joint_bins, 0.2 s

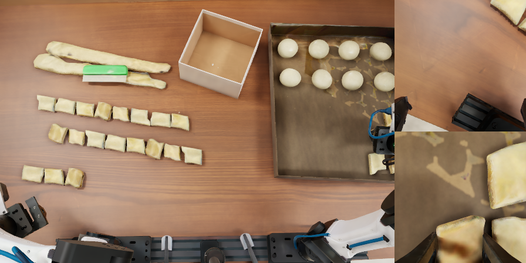R joints -47 103 51 -16 -19 -40, 289 -481 27, 48 -4 -88, -6 -100 1, 36. L joints 77 66 49 -66 8 46, 67 433 128, 17 8 -98, 50 -87 1, 94. Camera 38 27 919, 29 0 -96, -2 -100 -1

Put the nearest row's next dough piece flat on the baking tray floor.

128 128 128 128 128 128 94 128 128 128 128 128 128 255
